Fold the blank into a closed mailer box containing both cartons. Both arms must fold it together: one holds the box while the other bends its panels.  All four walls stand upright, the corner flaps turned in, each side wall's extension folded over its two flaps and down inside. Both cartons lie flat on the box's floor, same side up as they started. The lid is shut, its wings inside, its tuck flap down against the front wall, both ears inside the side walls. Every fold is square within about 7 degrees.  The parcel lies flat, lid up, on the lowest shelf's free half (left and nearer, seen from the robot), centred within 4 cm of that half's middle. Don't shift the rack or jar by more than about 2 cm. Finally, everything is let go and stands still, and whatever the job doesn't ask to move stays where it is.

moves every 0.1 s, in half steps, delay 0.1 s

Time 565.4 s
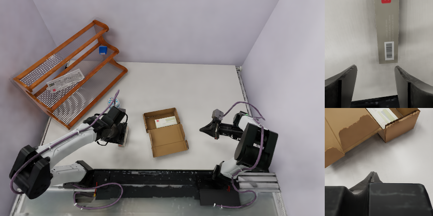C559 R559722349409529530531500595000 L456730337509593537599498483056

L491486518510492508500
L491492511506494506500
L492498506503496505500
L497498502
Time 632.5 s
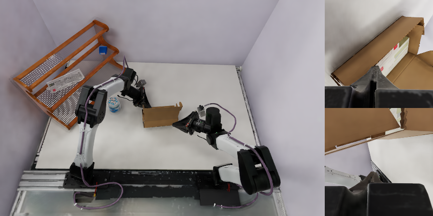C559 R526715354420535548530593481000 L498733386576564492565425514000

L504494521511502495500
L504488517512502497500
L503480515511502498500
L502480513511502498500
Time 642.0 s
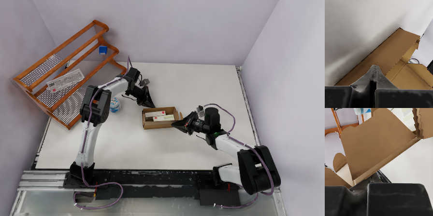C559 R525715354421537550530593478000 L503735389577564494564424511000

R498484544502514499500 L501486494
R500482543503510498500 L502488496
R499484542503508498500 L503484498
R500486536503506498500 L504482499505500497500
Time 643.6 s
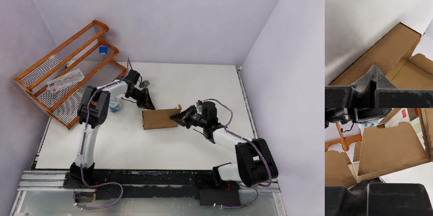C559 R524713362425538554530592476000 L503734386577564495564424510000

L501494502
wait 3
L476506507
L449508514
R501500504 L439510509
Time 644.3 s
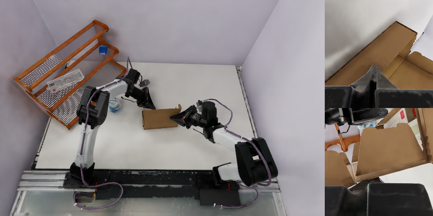C559 R524714362426539554531592476000 L503733386577563496563423509000

R499502510 L432512502
R497502514499500498500 L437512492
R497502517 L445510479498504497500
R497498517 L465502480498506497500
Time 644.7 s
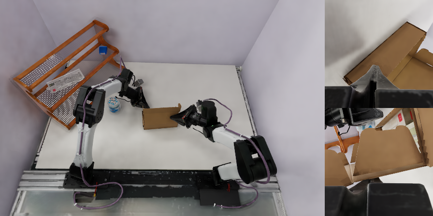C559 R524714364426540554531592475000 L494736387576565497564424511000

R497502514 L480492487501506494500
R497506517498498497500 L492486496503506493500
R496508522497498495500 L495486496501506494500
R495510525496496493500 L495486496501504494500
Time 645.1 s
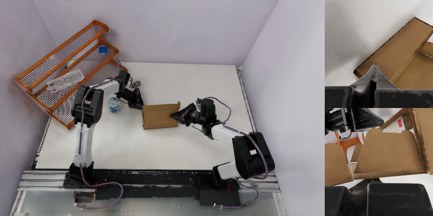C559 R523715367426541554532591474000 L491737386576565496565425511000

R496514522494496492500 L495486496
R498514511496496493500 L494488499
R499516506497496495500 L496490501
R499516503495496496500 L497494502
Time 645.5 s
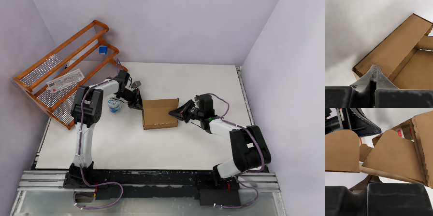C559 R523716371427544552536590474000 L491735385577563495564423510000

R499518506495496496500
R497518507495496496500
R496516505496496498500
R496516505496496498500
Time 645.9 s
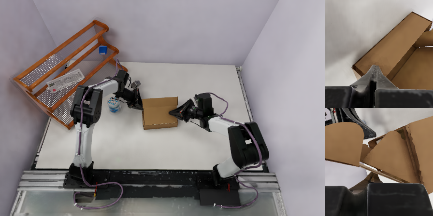C559 R523719372428547551538588473000 L490735385578563495563423509000

R497512502
R497506499
R498502494
R498500494
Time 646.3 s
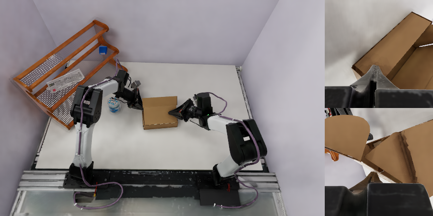C559 R522720373428548550539588472000 L490735385578563495563423509000

R498500494
R498500494
R498500494
R498500494
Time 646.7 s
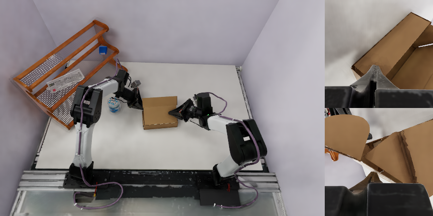C559 R522721373428548550539588472000 L490735385578563495563423509000

R498500497
R498498497
hold
hold
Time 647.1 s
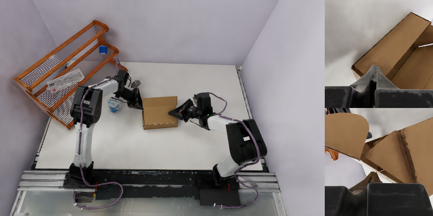C559 R522721373427548549539588472000 L490735385578563495563423509000

hold
hold
L503496529
L503490558
L502494557
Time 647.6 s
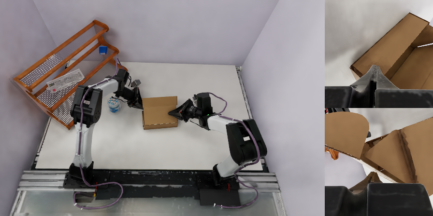C559 R522720373427548549539588472000 L491732388578562496562422508000

L504508538493502507500
L505518511486502512500
R497504502498488494500 L515512512487504513500
R494508506498476487500 L519506514491506516500
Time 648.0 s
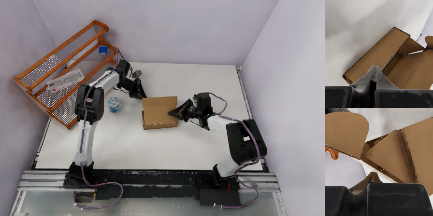C559 R522721373427548549539588472000 L493727398579562499562422505000

R492510510498466482500 L522506514492506517500
R492520506497460481500 L525512509492506520500
R493528493493456478500 L517528496488506518500
R496534486490454478500 L504540485485504517500
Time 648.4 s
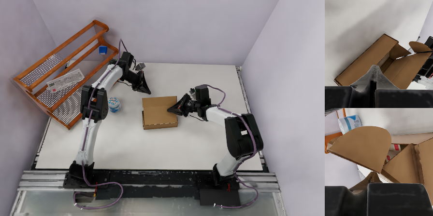C559 R520719377424552539548585480000 L497720404577564500564423501000

R494532484489454476500 L494548480484502515500
R495532482490454478500 L491550482487500513500
R493534478489454476500 L492546488491500511500
R491534472489452476500 L494544492492500510500
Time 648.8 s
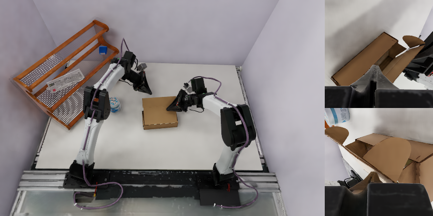C559 R519721380424560524560579490000 L498721403575566497566425504000

R491534472487452477500 L494542492494502509500
R488532467487452477500 L496536491493502507500
R488532464489462483500 L499524491496502505500
R493532461488474489500 L500508493
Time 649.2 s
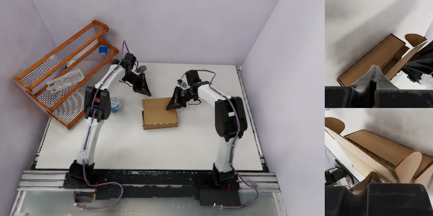C559 R518724382427568508568573502000 L497726403573568495568427506000

R497532463489486491500 L502496496
R497528473491492494500 L504490502
R494528480492494496500 L503486505
R492532481492496496500 L503486505
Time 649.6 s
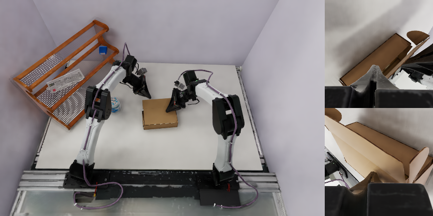C559 R518726379429570502570571506000 L497728401572569493570429507000

R492530481492496496500 L502486506
R492526481493496497500 L502486506
R493522483493496497500 L502486506
R493522483493496497500 L503486505
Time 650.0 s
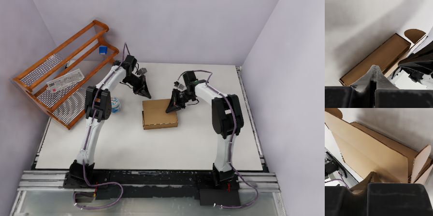C559 R518727379429570502570571505000 L497728401572569494570428506000

R493522483493496497500 L502486503
R493522483493496497500 L502486503
R494520484495498496500 L501488502
R497514488 L501488502
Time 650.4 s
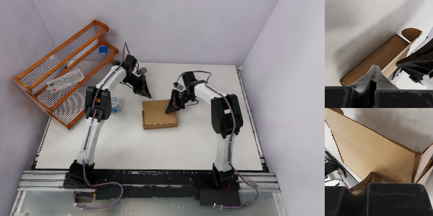C559 R517729378429570500570571505000 L497728402572569494569428506000

R499508491 L501488502
R501508494 L500490500
R501506494 L500492500
R503508493 L500496500
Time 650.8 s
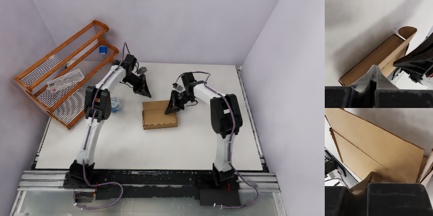C559 R517729378429570499570571505000 L497727402572569495569428505000

R503506493
R504506495
R504506495
R504506495
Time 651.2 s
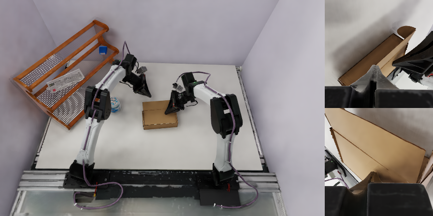C559 R517729378428570499570572506000 L497726402572569495569428505000

R504506495
R503506493
R503506493
R503508493 L509500482
R503510493 L519500463
R503512493 L527498446
R503512493 L532492447
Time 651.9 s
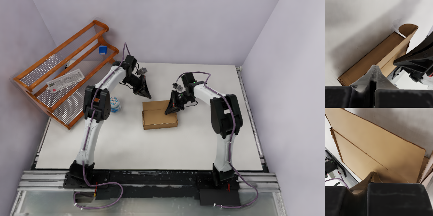C559 R517729378428570500570572506000 L497727399572569494569428505000

R503514493 L527492468
R503514493 L515508490
R503514493 L503524505
R503514493 L499538506497494502500
